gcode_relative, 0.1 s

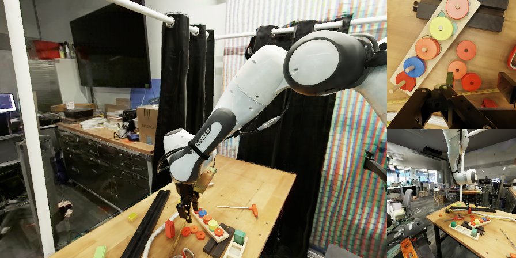R 598 53 100, -12 -15 -98, -39 91 -9, 55. Camera 136 468 606, 71 -65 -25, -68 -74 -1

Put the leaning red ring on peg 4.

G91 G1 X4.4 Y6.0 Z-2.1 A-0.6 B0.4 C3.5 S55.0
